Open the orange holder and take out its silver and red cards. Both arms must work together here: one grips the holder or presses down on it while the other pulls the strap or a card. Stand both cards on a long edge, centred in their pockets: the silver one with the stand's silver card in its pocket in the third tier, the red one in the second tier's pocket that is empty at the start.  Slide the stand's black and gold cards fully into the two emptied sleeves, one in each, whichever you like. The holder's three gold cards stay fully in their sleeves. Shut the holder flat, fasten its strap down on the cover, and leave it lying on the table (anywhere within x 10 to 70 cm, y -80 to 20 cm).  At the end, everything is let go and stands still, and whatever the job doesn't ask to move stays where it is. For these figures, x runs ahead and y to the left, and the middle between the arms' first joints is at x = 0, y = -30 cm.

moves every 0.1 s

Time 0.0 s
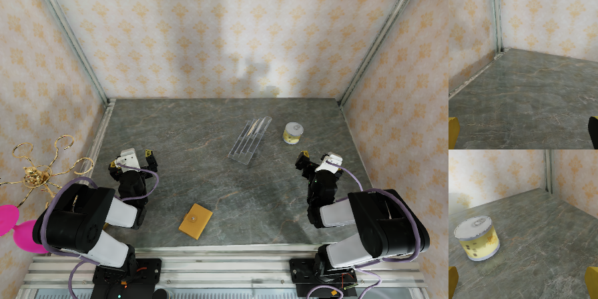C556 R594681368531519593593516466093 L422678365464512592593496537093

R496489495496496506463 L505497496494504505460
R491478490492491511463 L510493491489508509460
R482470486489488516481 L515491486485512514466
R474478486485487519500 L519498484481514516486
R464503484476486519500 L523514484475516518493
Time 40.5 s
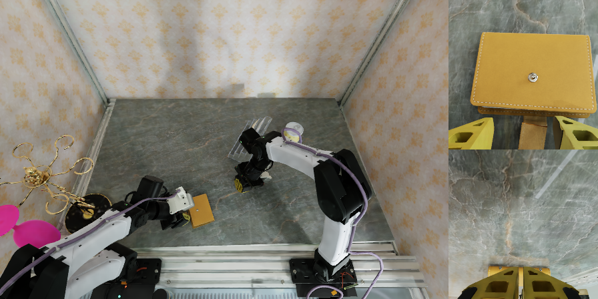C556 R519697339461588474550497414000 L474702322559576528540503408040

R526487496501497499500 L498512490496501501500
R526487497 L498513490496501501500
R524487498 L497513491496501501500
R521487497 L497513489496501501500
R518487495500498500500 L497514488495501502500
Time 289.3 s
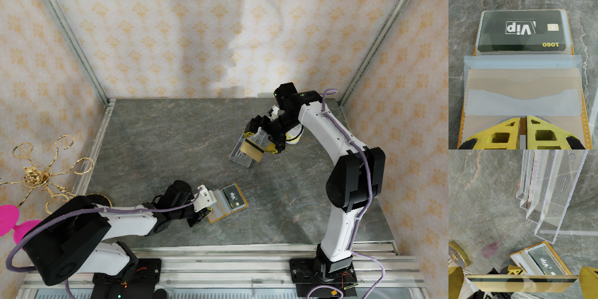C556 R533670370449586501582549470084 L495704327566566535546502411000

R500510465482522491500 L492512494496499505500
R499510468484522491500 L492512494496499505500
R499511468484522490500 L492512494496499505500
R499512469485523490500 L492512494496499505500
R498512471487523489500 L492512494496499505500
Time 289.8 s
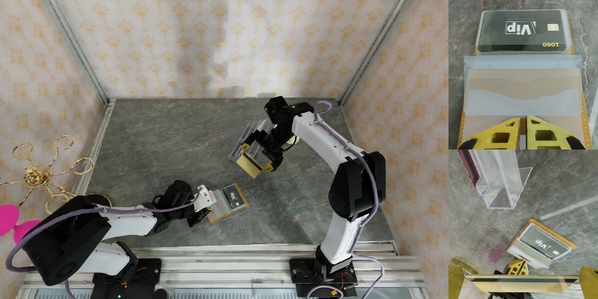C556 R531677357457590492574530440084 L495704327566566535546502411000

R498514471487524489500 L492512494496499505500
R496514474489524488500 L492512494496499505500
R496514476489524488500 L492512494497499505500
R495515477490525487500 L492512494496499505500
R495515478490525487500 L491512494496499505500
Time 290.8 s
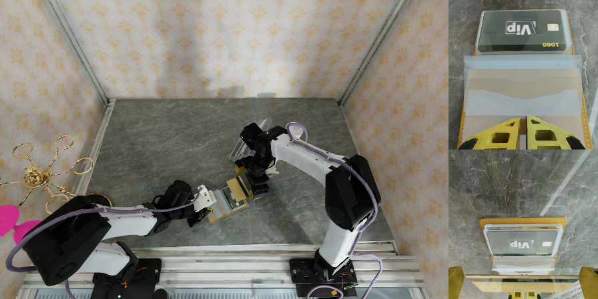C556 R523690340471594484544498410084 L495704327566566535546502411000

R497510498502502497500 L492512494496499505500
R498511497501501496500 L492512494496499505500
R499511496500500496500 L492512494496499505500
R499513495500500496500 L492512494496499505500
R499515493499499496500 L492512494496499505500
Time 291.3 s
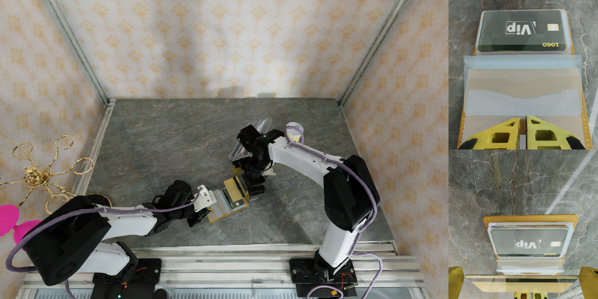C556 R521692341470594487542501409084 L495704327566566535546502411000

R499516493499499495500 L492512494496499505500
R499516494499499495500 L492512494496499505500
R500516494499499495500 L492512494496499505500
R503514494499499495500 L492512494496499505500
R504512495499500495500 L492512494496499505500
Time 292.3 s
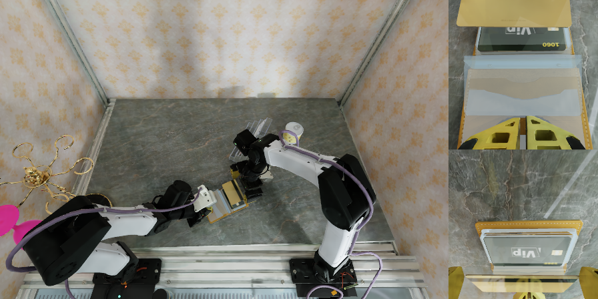C556 R519696340472595487542500409084 L495704327566566535546502411000

R503503497 L492512494496499505500
R503500498 L491512495496498505500
R503500498 L491512494496499505500
R502500498 L492512494496499505500
R502499498 L492512494496499505500
R501499498 L492512494496499505500
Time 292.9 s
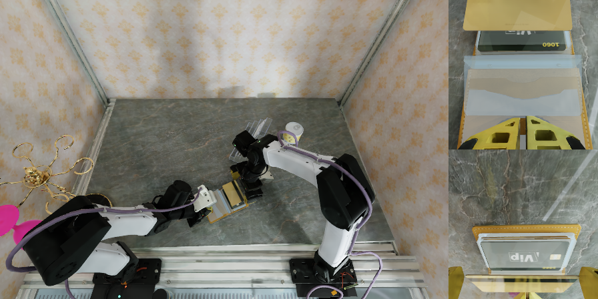C556 R520697339474596487543499410084 L495704327566566535546502411000

R501499498 L492512494496499505500
L492512494496499505500
L492512494496499505500
L492512494496499505500
L492512494496499505500
R498501499 L492512494496499505500
R497503499500500501500 L492512494496499505500
R495505498 L492512494496499505500
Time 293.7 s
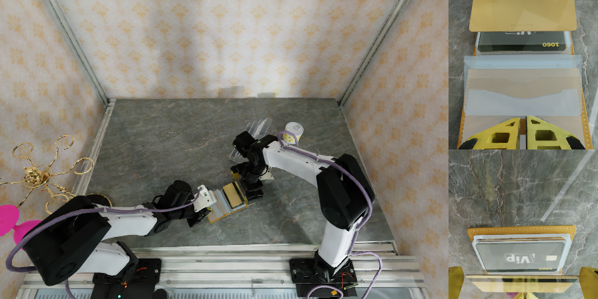C556 R520698338475596485543497410084 L495704327566566535546502411000

R493506498500499502500 L492512494496499505500
R491506499 L492512494496499505500
R490507501501499503500 L492512494496499505500
R491506503501499503500 L492512494496499505500
R492505504502500503500 L492512494496499505500
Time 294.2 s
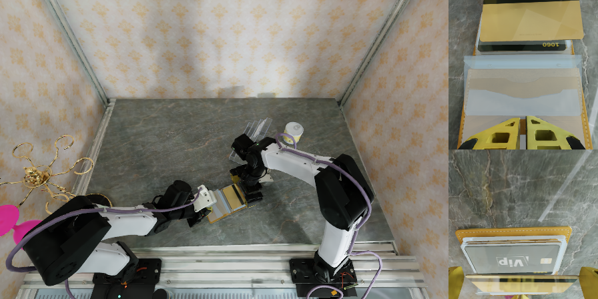C556 R520699337476596484544496410084 L495704327566566535546502411000

R492504505502500503500 L492512494496499505500
R493503505502500503500 L492512494496499505500
R492502505502500503500 L492512494496499505500
R492502505 L492512494496499505500
R494502503 L492512494496499505500
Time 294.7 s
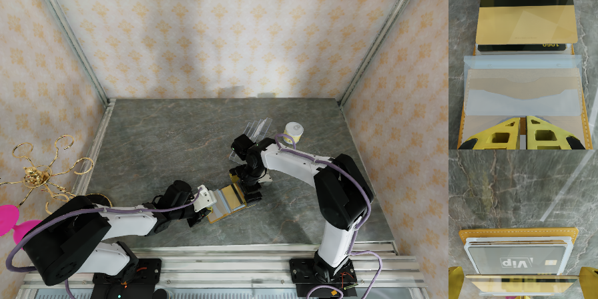C556 R519700337475596486544498410084 L495704327566566535546502411000

R495502502 L492512494496499505500
R497501501 L492512494496499505500
L492512494496499505500
L492512494496499505500
R499499499 L492512494496499505500
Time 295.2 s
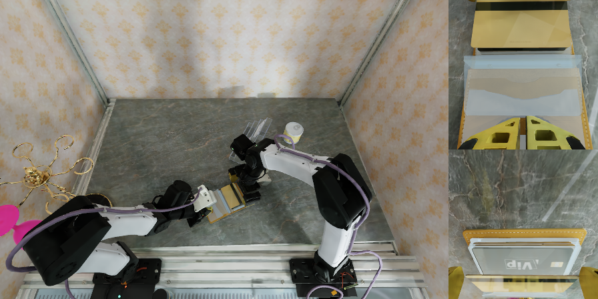C556 R518700338474596487543499410084 L495704327566566535546502411000

L492512494496499505500
L492512494496499505500
R499499498 L492512494496499505500
R498499497 L492512494496499505500
R497498497 L492512494496499505500
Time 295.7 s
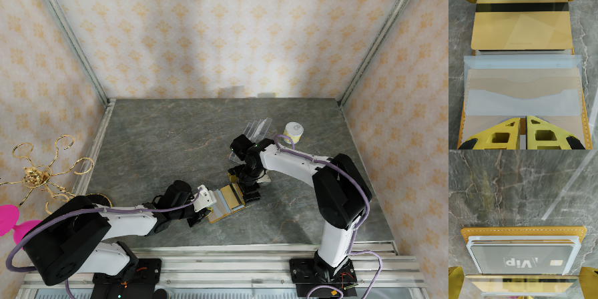C556 R518700338473595486544499410084 L495704327566566535546502411000

R496498497 L491512494496499505500
R498498498 L491512494496499505500
R499498500 L492512494496499505500
L492512493496499505500
L492512494496499505500
L492512494496499505500
L492512494496499505500
L492512494496499505500
L492512494497499505500
L492512494496499505500
L492512494496499505500
L491512494496499505500
L492512494496499505500
L492512494496499505500
L492512494496499505500
L492512494496499505500
L492512494496499505500
R499498500 L492512494496499505500
R497498499 L492512494496499505500
R496498499 L492512494496499505500
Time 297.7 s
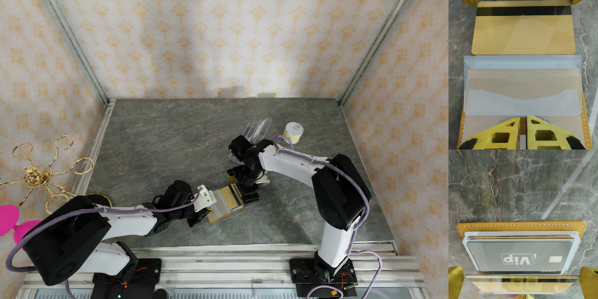C556 R517700337473595486543499410084 L495704327566566535546502411000

R495498498 L492512494496499505500
R496498498 L492512494496499505500
R496498499 L492512494496499505500
R496498499 L492512494496499505500
R496498499 L492512494496499505500
R496498498 L492512494496499505500
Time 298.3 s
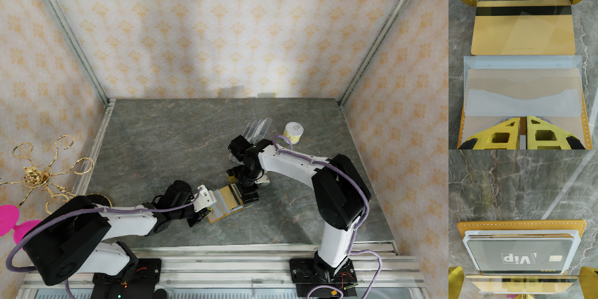C556 R517700337474596486543499410084 L495704327566566535546502411000

R496499499 L492512494496499505500
R496499499 L492512494496499505500
R496499499 L492512494496499505500
R497499499 L492512494496499505500
R497499499 L492512494496499505500
R497499499 L492512494496499505500
R497499499 L492512494496499505500
R497500499 L492512494496499505500
R497500499 L492512494496499505500
R497500499 L492512494496499505500
R497500499 L492512494496499505500
R497500499 L492512494496499505500
R497500499 L492512494496499505500
R497500499 L492512494496499505500
R498500499 L492512494496499505500
R498500499 L491512494496499505500
R498500499 L492512494496499505500
R498500499 L492512494496499505500
R498500499 L492512494496499505500
R498500499 L492512494496499505500
L492512494496499505500
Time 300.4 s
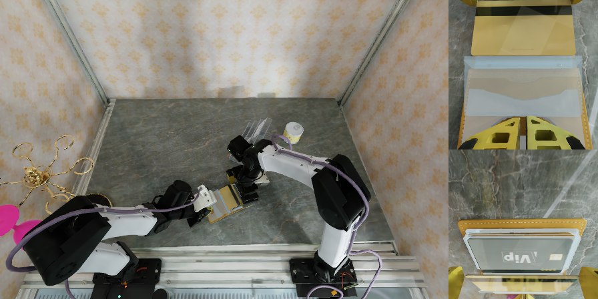C556 R517700337475596487543499410084 L495704327566566535546502411000

L492512494496499505500
L492512494496499505500
L492512494496499505500
L492512494496499505500
L492512494496499505500
R501500500 L492512494496499505500
R503500501 L492512494496499505500
R503501501 L492512494496499505500
R503502501 L492512494496499505500
R503502501 L492512494496499505500
R503502501 L492512494497499505500
R503502501 L492512494496499505500
R503502501 L491512494496499505500
R503502501 L491512495496498505500
R503502501 L492512494496499505500
R503502501 L492512494497499505500
R503502501 L492512494497499505500
R505502502 L492512494496499505500
R507502503 L491512494496498505500
R507502503 L491512494496498505500
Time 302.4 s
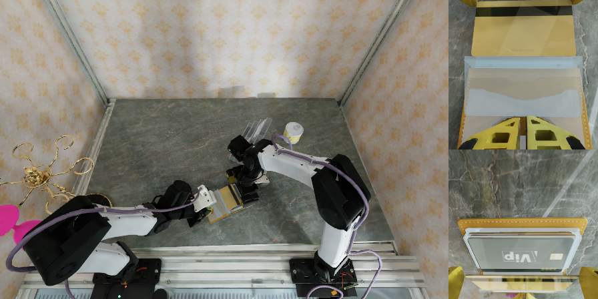C556 R517700337474595486543498410084 L495704327566566535546502411000

R507502502 L491512495497499505500
R507502502 L491512494497499505500
R507502502 L491512494497499505500
R507502502 L492512494496499505500
R507502502 L492512494496498505500
R507502502 L491512494496499505500
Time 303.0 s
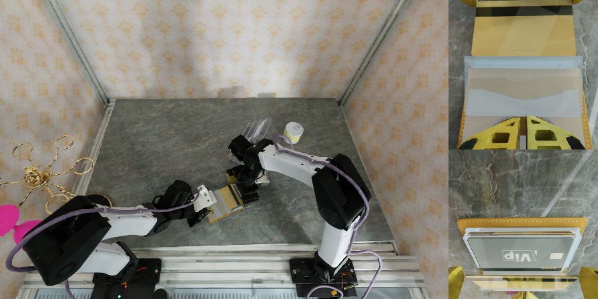C556 R517700336473595485543498410084 L495704327566566535546502411000

R507502502 L491512495497499505500
R506502502 L491512494497499505500
R505501502 L492512494496499505500
R505501502 L492512494496499505500
R505501502501500497500 L492512494496499505500
R505501502501500497500 L492512494496499505500
R505501501 L492512494496499505500
R505501501 L492512494496499505500
R505501501 L492512494496499505500
R504501501 L492512494496499505500
R504501501 L492512494496499505500
R504501501 L492512494496499505500
R504500501 L492512494496499505500
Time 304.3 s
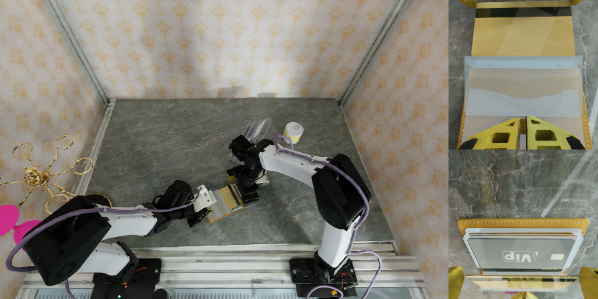C556 R516700337472595485544499410084 L495704327566566535546502411000

R503500500 L492512494496499505500
R502500500 L492512494496499505500
L492512494496499505500
L492512494496499505500
L492512494496499505500
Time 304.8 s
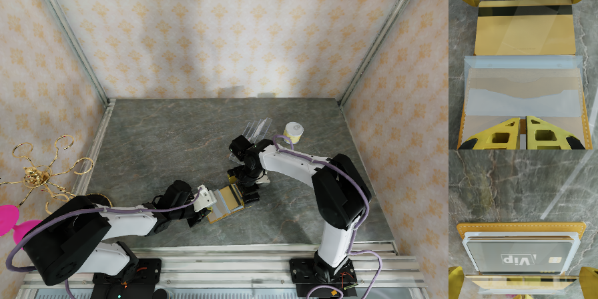C556 R517700337474595485544498410084 L495704327566566535546502411000

L492512494496499505500
L492512494496499505500
L492512494496499505500
R498499501 L492512494496499505500
R497499500 L492512494496499505500
R495499500501500501500 L492512494496499505500
R495499500 L491512494496499505500
R496499501 L491512494496499505500
R496499501 L492512494496499505500
R496499501 L492512493496499505500
R496499501 L492512494496499505500
R496499501 L492512494496499505500
R496499501 L492512494496499505500
R497499502 L492512494496499505500
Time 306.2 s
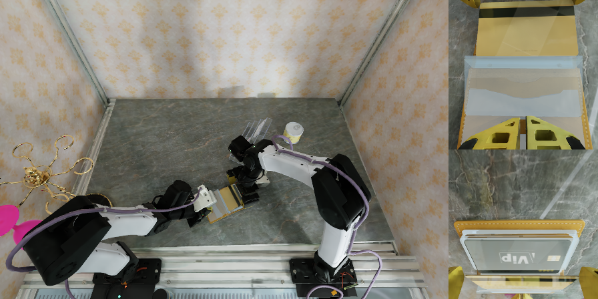C556 R517700336474595485544498410084 L495704327566566535546502411000

R498499503 L492512494496499505500
R498500503 L492512494496499505500
R499500502 L492512494496499505500
R499500502 L492512494496499505500
L492512494496499505500
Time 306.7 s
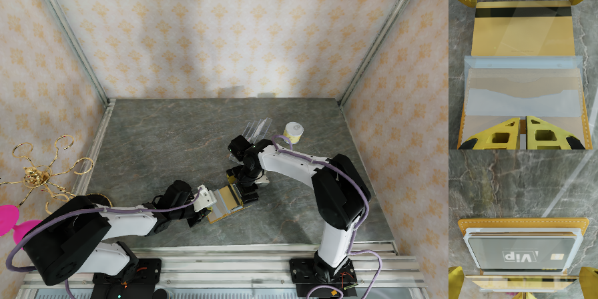C556 R516700337473595486544499410084 L495704327566566535546502411000

L492512494496499505500
L492512494496499505500
R499500499 L492512494496499505500
R498500498 L492512494496499505500
R497500498 L492512494496499505500
R496500497 L492512494496499505500
R496501498 L492512494496499505500
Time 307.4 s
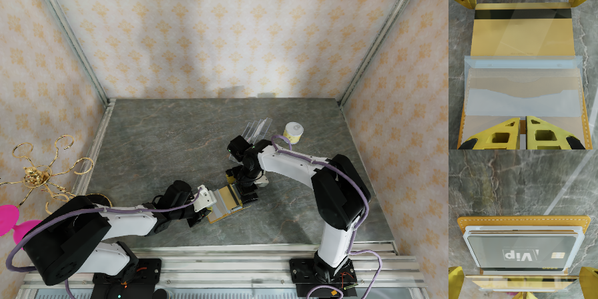C556 R516700336473595486543499410084 L495704327566566535546502411000

R495501498 L492512494496499505500
R496500498 L492512494496499505500
R496500498 L492512494496499505500
R497500499 L492512494496499505500
R497500499 L492512494496499505500
R497500499 L492512494496499505500
R497500499 L492512494496499505500
R498500499 L492512494496499505500
R498501499 L492512494496499505500
R498501499 L491512494496499505500
R498501499 L491512494496499505500
L492512494496499505500
L492512494496499505500
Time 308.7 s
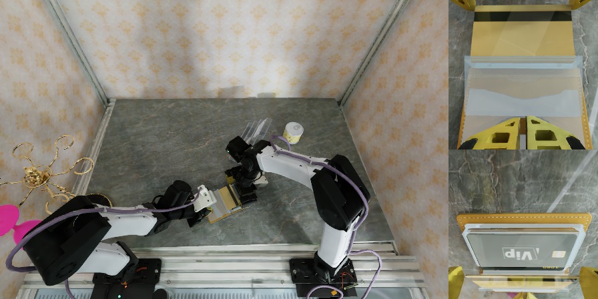C556 R515700336474596487543499410084 L495704327566566535546502411000

L492512494496499505500
L492512494496499505500
L492512494496499505500
L492512494496499505500
R498500499501500499500 L492512494496499505500
R497499498502499497500 L492512494496499505500
R496498498502499495500 L492512494496499505500
R496498498503500494500 L492512494496499505500
R495498498503500494500 L492512494496499505500
R495499497503500494500 L492512494496499505500
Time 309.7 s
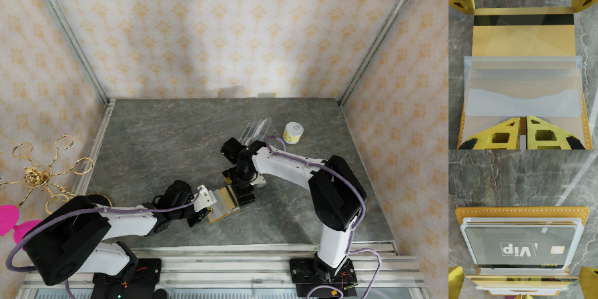C556 R514700335480597489544499410084 L495704327566566535546502411000

R494499497503500494500 L492512494496499505500
R497498499504501492500 L492512494496499505500
R500498500503501494500 L492512494496499505500
R503498501502501495500 L492512494496499505500
R505498502502502497500 L492512494496499505500
